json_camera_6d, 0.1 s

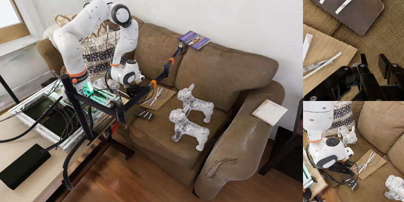R -122 -11 1477, 4 74 67, -100 9 -4, 25. Camera 1138, 0 -70 -71
{"arm": {"position": [-0.122, -0.011, 1.477], "rotation": [0.092, 0.662, -0.744, -0.995, 0.089, -0.043], "gripper": 0.025}}

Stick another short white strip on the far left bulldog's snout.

{"arm": {"position": [-0.115, -0.003, 1.461], "rotation": [-0.151, 0.665, -0.731, -0.988, -0.083, 0.128], "gripper": 0.024}}
